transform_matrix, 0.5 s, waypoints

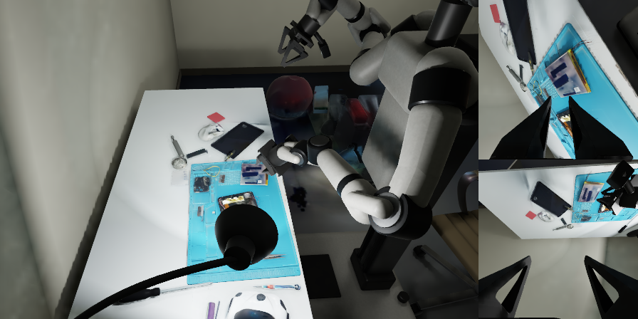R 284 -256 353, 58 -1 -81, 3 100 0, 89. L 354 -66 68, 42 -41 -81, -62 52 -59, 29. Camera 456 667 762, -3 -74 -67, -100 4 0
right matrix: -0.814 0.029 0.580 0.284 0.026 1.000 -0.014 -0.256 -0.580 0.003 -0.815 0.353; gripper: 0.089
left matrix: -0.663 -0.619 0.422 0.354 -0.748 0.521 -0.411 -0.066 0.034 -0.588 -0.808 0.068; gripper: 0.029

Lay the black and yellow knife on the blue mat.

left matrix: -0.523 -0.851 0.047 0.457 -0.852 0.522 -0.033 -0.184 0.004 -0.057 -0.998 0.056; gripper: 0.030
